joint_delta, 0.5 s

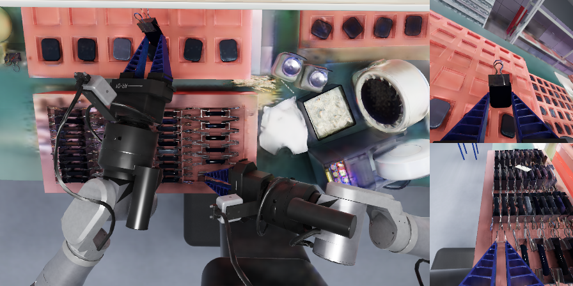R joints -19 -37 62 -129 -38 49 -110, 137 105 126, 0 81 -58, 100 1 1, 14. L joints 12 39 -22 -129 -26 32 1, 413 201 197, 95 -15 -29, 2 -85 52, 34. Camera 368 92 788, -22 0 -97, 1 -100 0

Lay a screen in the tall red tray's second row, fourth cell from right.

R505501507513502488492486 L500501500500500499500486
